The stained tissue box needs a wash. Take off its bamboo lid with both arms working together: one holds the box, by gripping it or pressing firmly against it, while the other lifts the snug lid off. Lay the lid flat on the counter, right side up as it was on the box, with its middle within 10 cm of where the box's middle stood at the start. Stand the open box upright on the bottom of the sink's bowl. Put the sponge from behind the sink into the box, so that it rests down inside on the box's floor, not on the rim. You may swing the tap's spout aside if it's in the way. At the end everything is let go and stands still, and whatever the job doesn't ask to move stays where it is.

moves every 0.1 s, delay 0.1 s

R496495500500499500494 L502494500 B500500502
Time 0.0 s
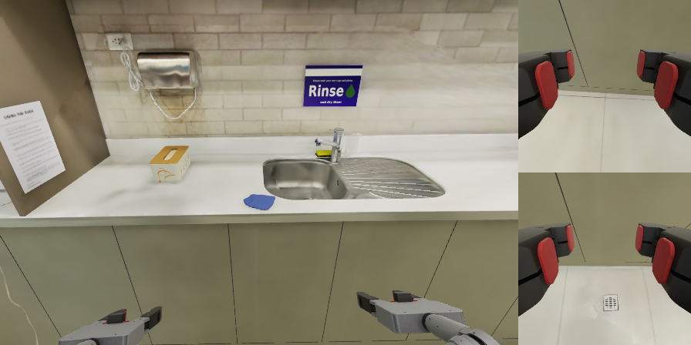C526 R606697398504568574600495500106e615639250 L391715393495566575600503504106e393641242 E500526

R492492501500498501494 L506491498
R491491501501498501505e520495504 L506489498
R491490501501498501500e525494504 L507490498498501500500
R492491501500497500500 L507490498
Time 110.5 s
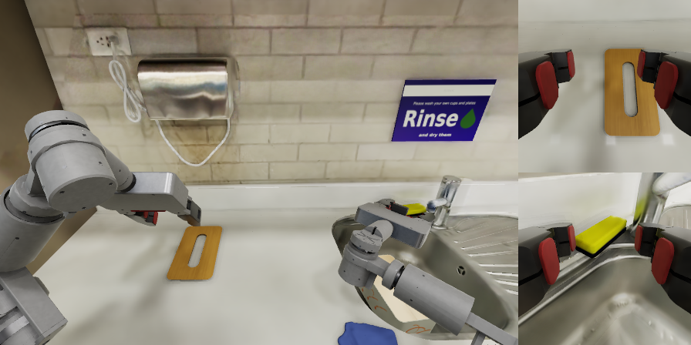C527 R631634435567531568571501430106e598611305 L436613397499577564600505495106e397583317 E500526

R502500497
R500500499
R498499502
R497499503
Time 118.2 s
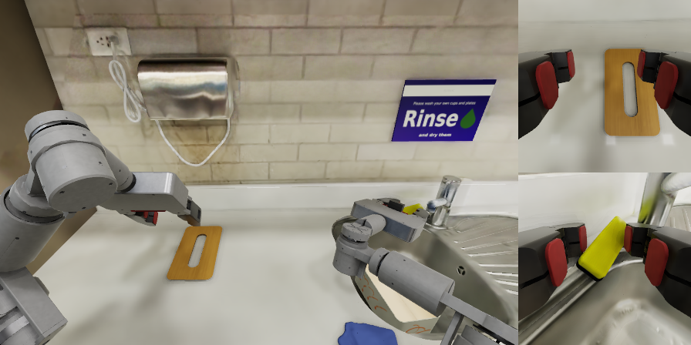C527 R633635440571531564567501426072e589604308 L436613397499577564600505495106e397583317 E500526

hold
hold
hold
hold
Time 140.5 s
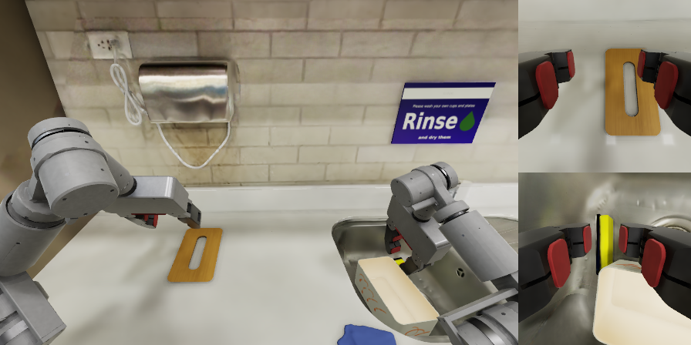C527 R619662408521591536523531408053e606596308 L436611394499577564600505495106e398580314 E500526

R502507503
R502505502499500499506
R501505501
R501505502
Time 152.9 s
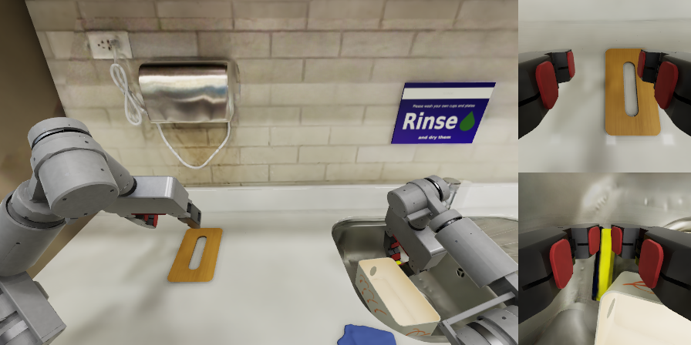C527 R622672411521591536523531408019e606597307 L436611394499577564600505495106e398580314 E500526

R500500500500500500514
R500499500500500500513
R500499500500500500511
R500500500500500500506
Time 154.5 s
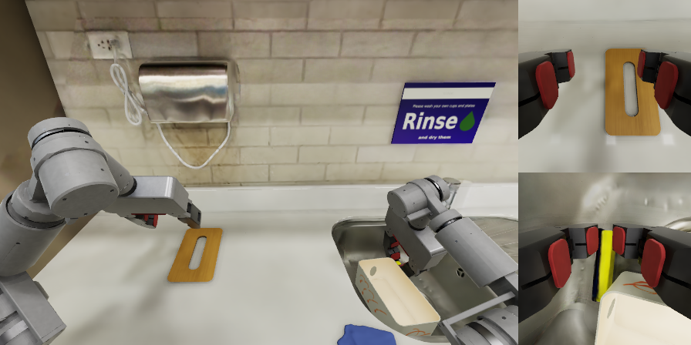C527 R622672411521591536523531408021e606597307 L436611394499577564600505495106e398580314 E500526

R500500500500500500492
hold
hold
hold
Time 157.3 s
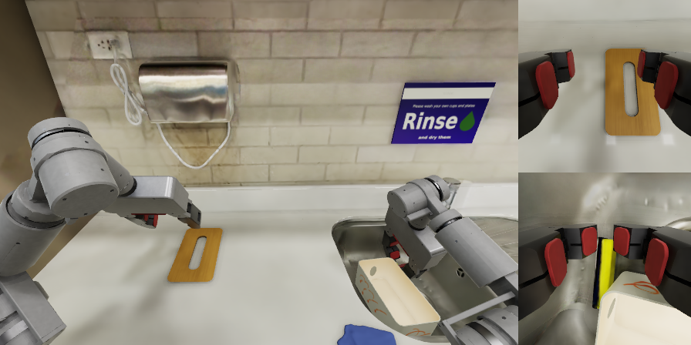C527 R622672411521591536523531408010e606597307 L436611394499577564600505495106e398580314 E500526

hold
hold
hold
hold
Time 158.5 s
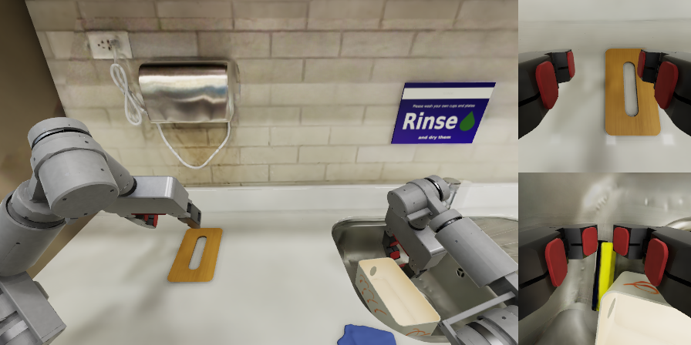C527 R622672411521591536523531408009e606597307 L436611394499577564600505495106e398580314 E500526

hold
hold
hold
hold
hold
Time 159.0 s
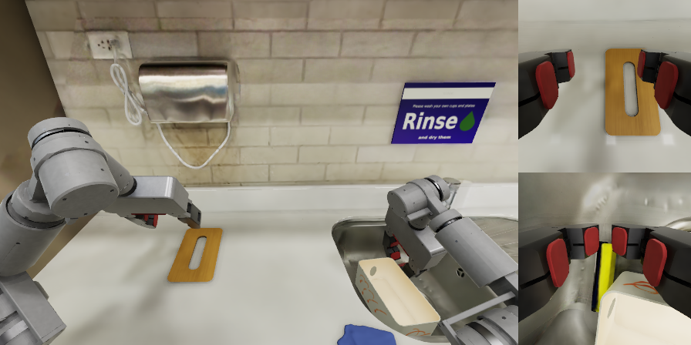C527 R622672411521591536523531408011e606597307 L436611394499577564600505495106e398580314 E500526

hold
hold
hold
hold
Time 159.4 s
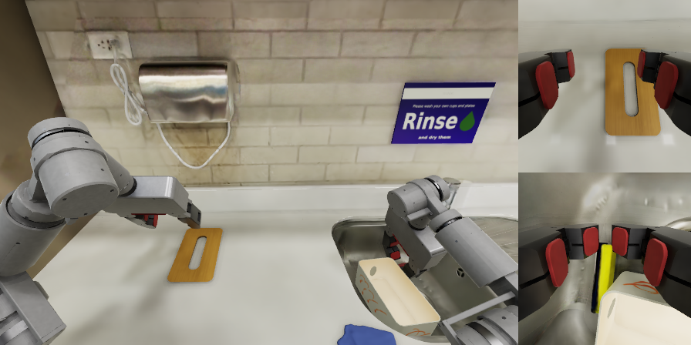C527 R622672411521591536523531408008e606597307 L436611394499577564600505495106e398580314 E500526

hold
hold
hold
hold
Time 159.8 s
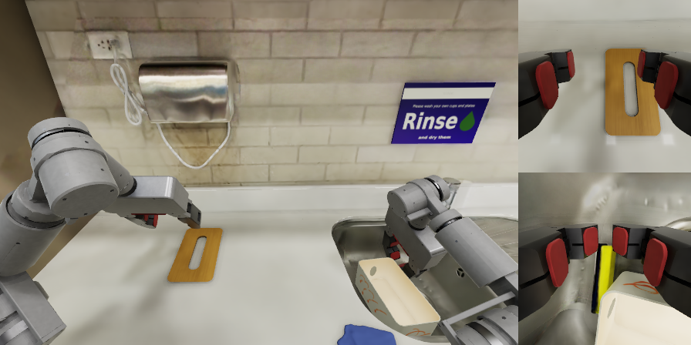C527 R622672411521591536523531408012e606597307 L436611394499577564600505495106e398580314 E500526

hold
hold
hold
hold
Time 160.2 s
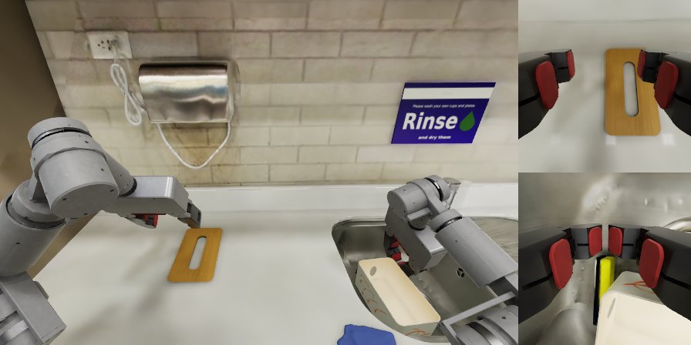C527 R622672411521591536523531408008e606597307 L436611394499577564600505495106e398580314 E500526

hold
hold
hold
hold
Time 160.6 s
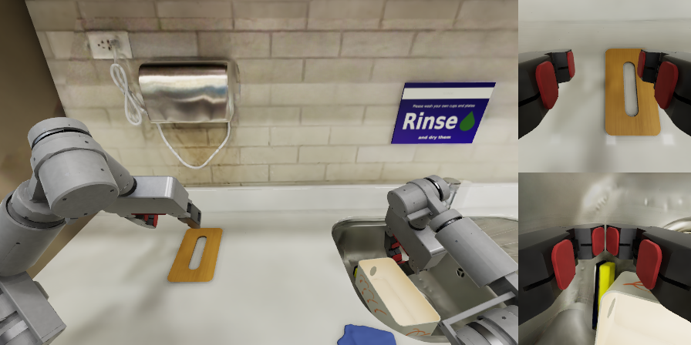C527 R622672411521591536523531408005e606597307 L436611394499577564600505495106e398580314 E500526

hold
hold
hold
hold
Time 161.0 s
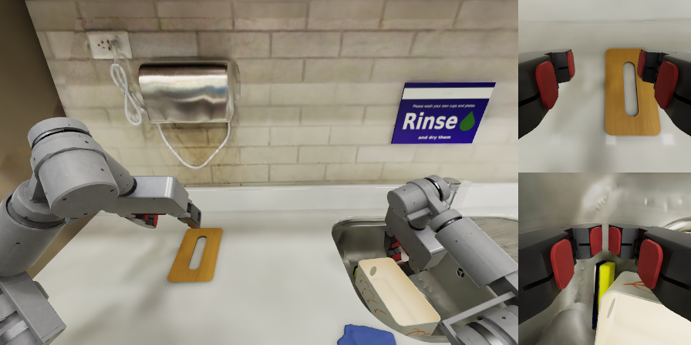C527 R622672411521591536523531408013e606597307 L436611394499577564600505495106e398580314 E500526

hold
hold
hold
hold
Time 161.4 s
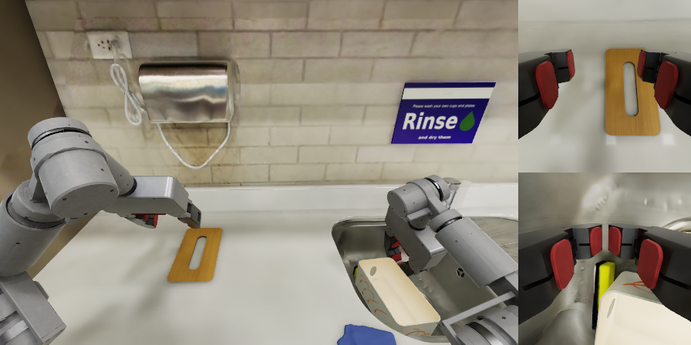C527 R622672411521591536523531408013e606597307 L436611394499577564600505495106e398580314 E500526

hold
hold
hold
hold
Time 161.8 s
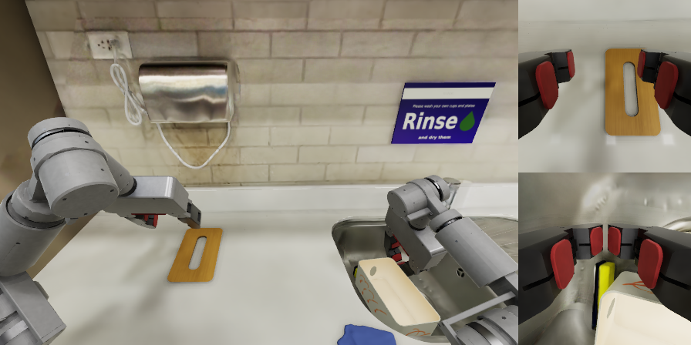C527 R622672411521591536523531408011e606597307 L436611394499577564600505495106e398580314 E500526

hold
hold
hold
hold
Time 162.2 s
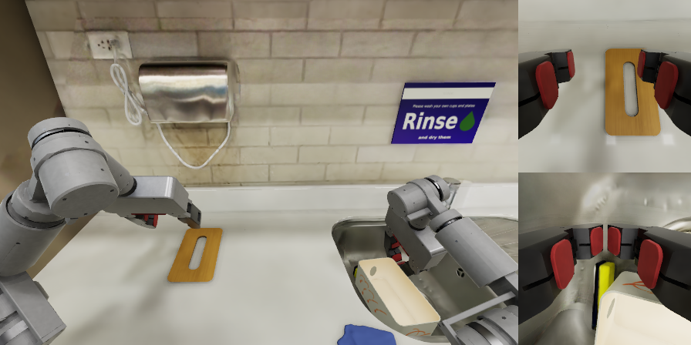C527 R622672411521591536523531408010e606597307 L436611394499577564600505495106e398580314 E500526

hold
hold
hold
hold
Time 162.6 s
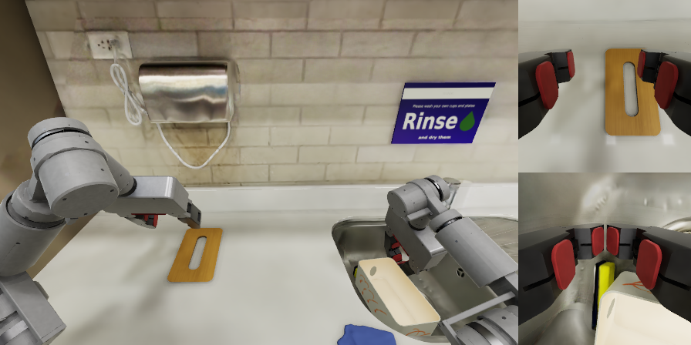C527 R622672411521591536523531408007e606597307 L436611394499577564600505495106e398580314 E500526

hold
hold
hold
R500499500500500500495
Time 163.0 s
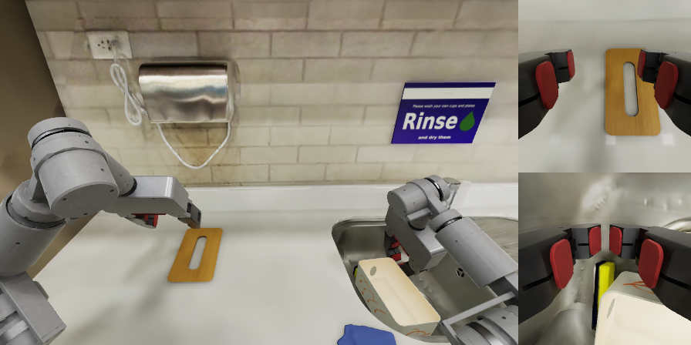C527 R622672411521591536523531408015e606597307 L436611394499577564600505495106e398580314 E500526

hold
hold
R500500500500500500505
R500500500500500500505
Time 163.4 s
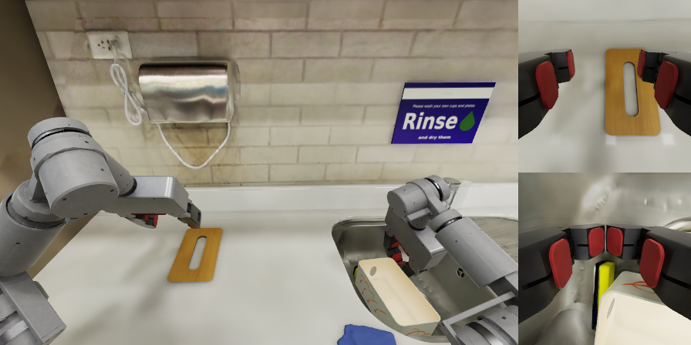C527 R622672411521591536523531408003e606597307 L436611394499577564600505495106e398580314 E500526

R500499500500500500505
hold
hold
hold
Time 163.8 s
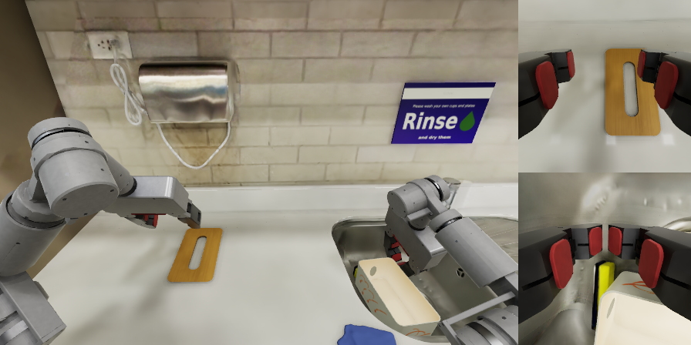C527 R622672411521591536523531408009e606597307 L436611394499577564600505495106e398580314 E500526

hold
hold
hold
hold
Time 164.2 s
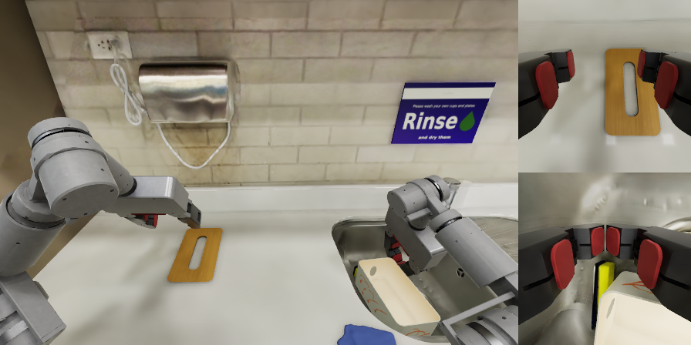C527 R622672411521591536523531408003e606597307 L436611394499577564600505495106e398580314 E500526

hold
hold
hold
hold
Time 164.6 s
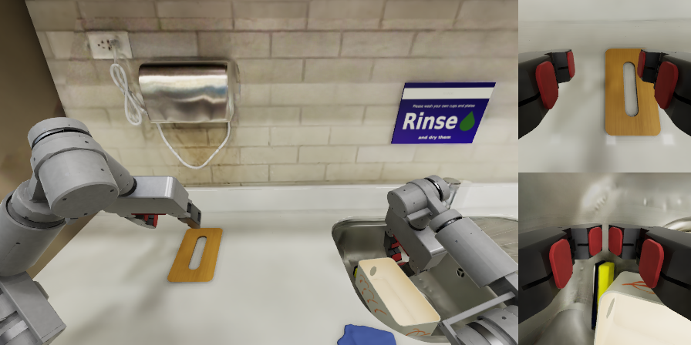C527 R622672411521591536523531408008e606597307 L436611394499577564600505495106e398580314 E500526

hold
hold
hold
hold
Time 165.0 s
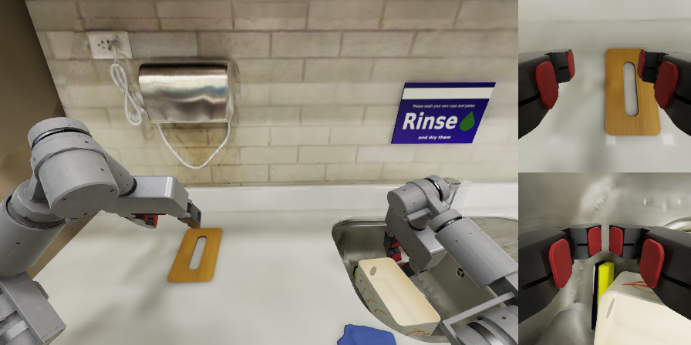C527 R622672411521591536523531408010e606597307 L436611394499577564600505495106e398580314 E500526

hold
hold
R500500500500500500505
R500500500500500500505
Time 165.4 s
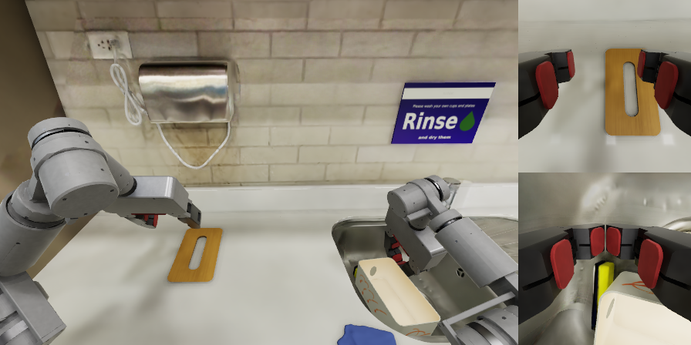C527 R622672411521591536523531408003e606597307 L436611394499577564600505495106e398580314 E500526

hold
hold
hold
R500500500500500500505
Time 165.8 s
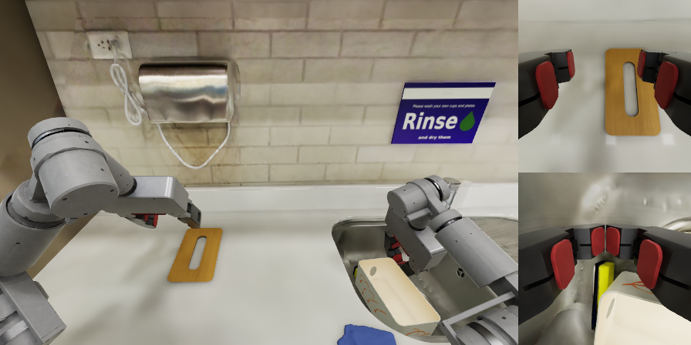C527 R622672411521591536523531408003e606597307 L436611394499577564600505495106e398580314 E500526

R500500500500500500505
hold
hold
hold
hold
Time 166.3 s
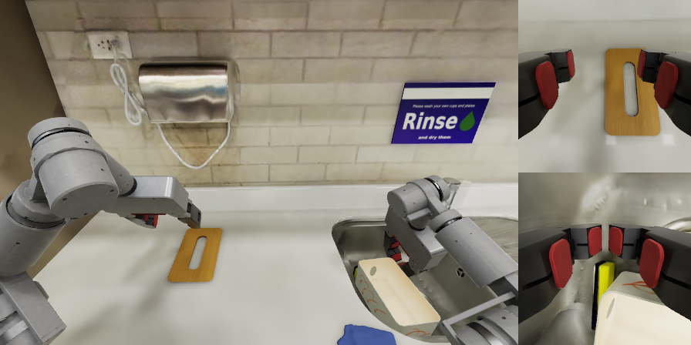C527 R622672411521591536523531408009e606597307 L436611394499577564600505495106e398580314 E500526

hold
hold
hold
R500499500500500500505
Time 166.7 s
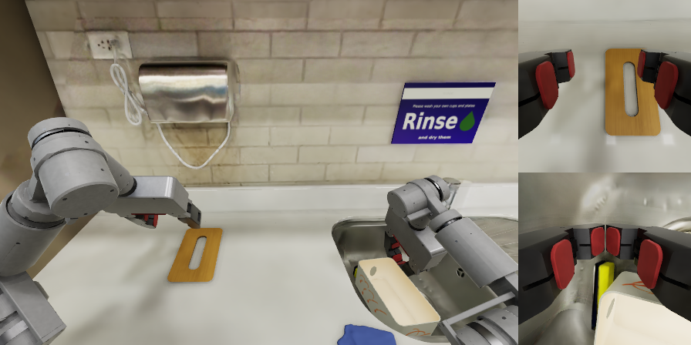C527 R622672411521591536523531408003e606597307 L436611394499577564600505495106e398580314 E500526

R500499500500500500505
hold
hold
hold
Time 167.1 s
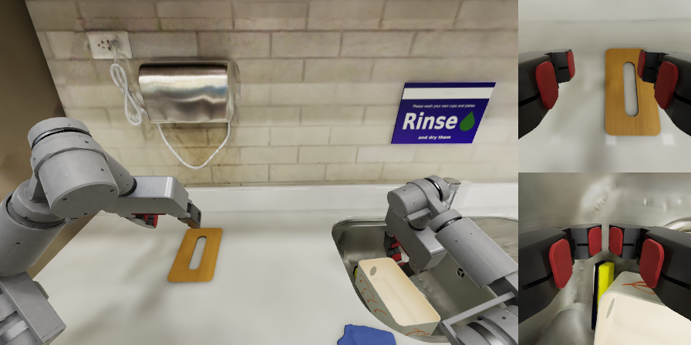C527 R622672411521591536523531408009e606597307 L436611394499577564600505495106e398580314 E500526

hold
hold
hold
hold
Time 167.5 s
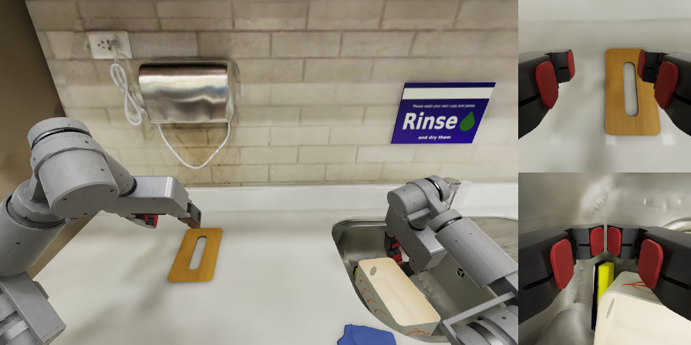C527 R622672411521591536523531408006e606597307 L436611394499577564600505495106e398580314 E500526

hold
hold
hold
hold
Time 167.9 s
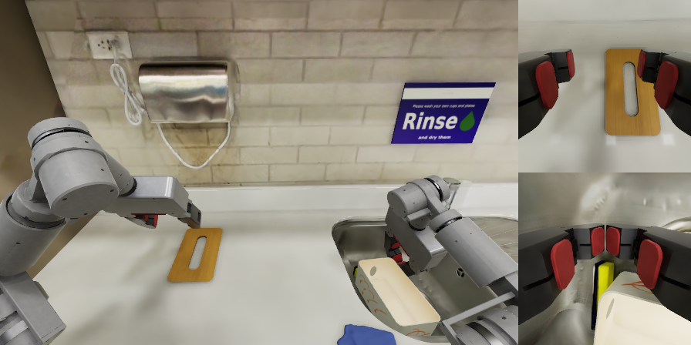C527 R622672411521591536523531408004e606597307 L436611394499577564600505495106e398580314 E500526

hold
hold
R500500500500500500505
hold
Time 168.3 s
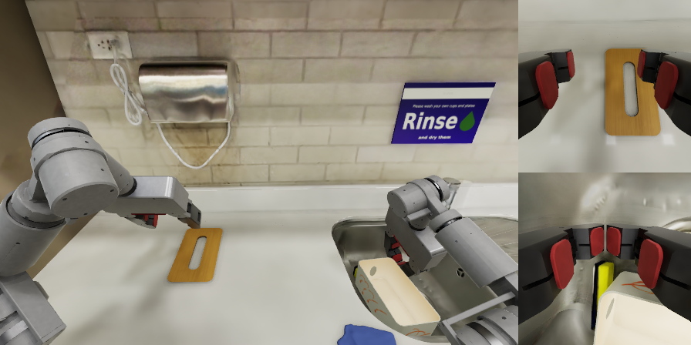C527 R622672411521591536523531408006e606597307 L436611394499577564600505495106e398580314 E500526

hold
hold
hold
R500499500500500500505
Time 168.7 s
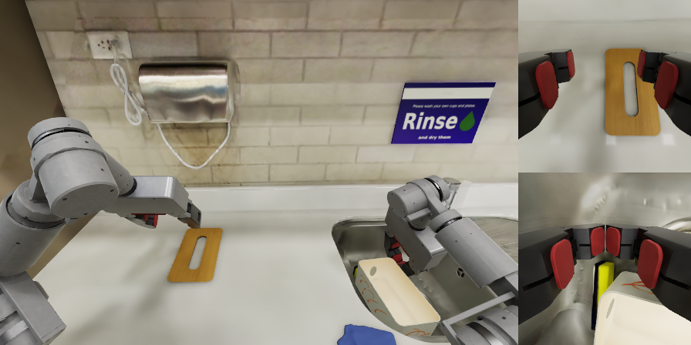C527 R622672411521591536523531408003e606597307 L436611394499577564600505495106e398580314 E500526

R500499500500500500505
hold
hold
hold
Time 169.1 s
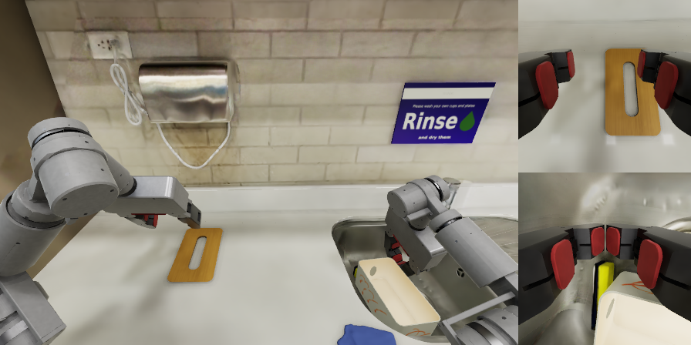C527 R622672411521591536523531408003e606597307 L436611394499577564600505495106e398580314 E500526

hold
hold
hold
hold
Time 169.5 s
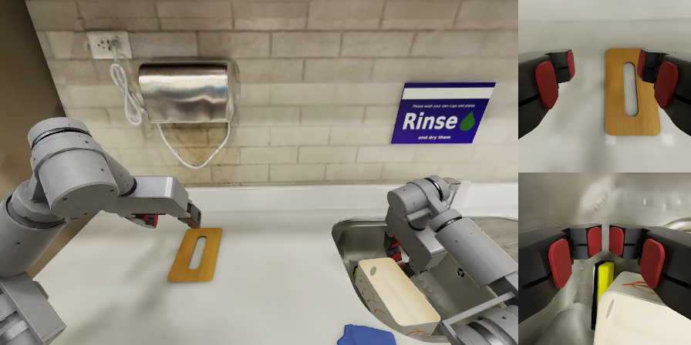C527 R622672411521591536523531408009e606597307 L436611394499577564600505495106e398580314 E500526

hold
hold
hold
hold
hold
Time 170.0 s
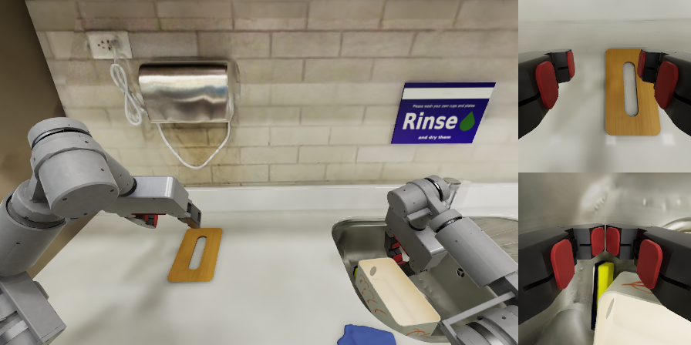C527 R622672411521591535523531408003e606597307 L436611394499577564600505495106e398580314 E500526

R500500500500500500505
R500500500500500500505
R500500501500500500505
hold
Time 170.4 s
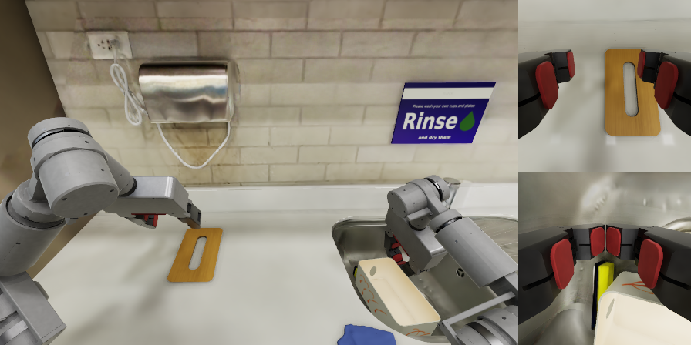C527 R622672411521591536523531408003e606597307 L436611394499577564600505495106e398580314 E500526

hold
hold
hold
R500500500500500500505
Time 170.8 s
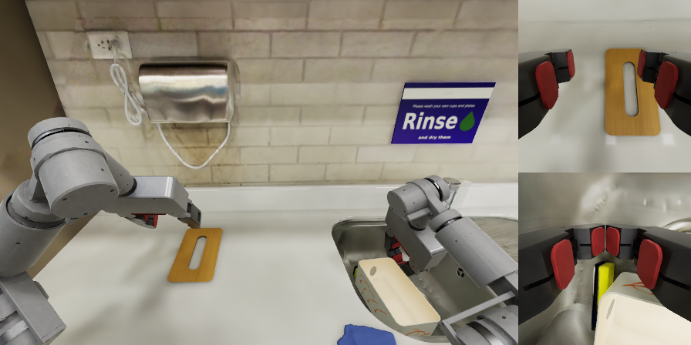C527 R622672411521591536523531408004e606597308 L436611394499577564600505495106e398580314 E500526

hold
hold
R500499500500500500505
R500499500500500500505
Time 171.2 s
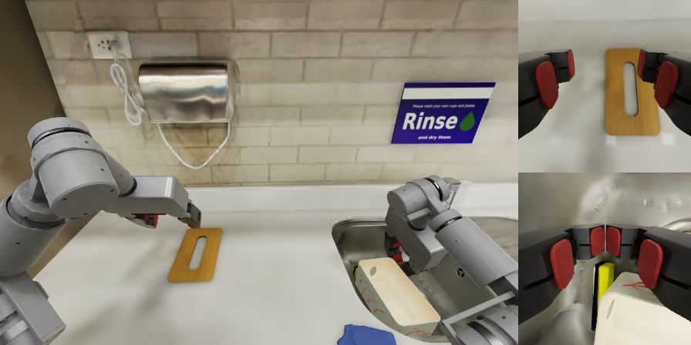C527 R622672411521591536523531408004e606597308 L436611394499577564600505495106e398580314 E500526

hold
hold
hold
R500500500500500500505
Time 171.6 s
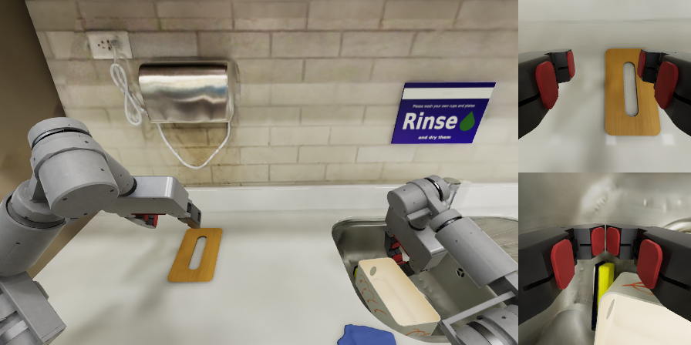C527 R622672411521591536523531408003e606597308 L436611394499577564600505495106e398580314 E500526

R500500500500500500505
R500499500500500500505
hold
hold
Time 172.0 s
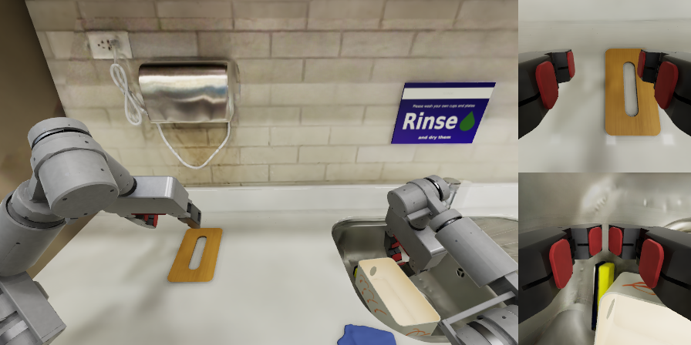C527 R622672411521591536523531408008e606597308 L436611394499577564600505495106e398580314 E500526

hold
hold
hold
hold
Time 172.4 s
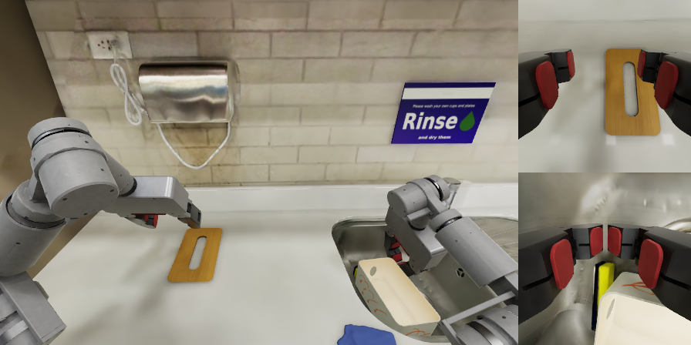C527 R622672411521591536523531408005e606597308 L436611394499577564600505495106e398580314 E500526

hold
hold
hold
hold
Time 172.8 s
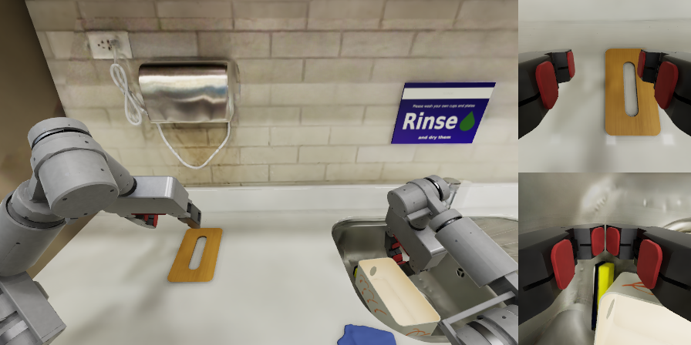C527 R622672411521591535523531408003e606597308 L436611394499577564600505495106e398580314 E500526

R499495498
R497489496
R496487495
R498491496
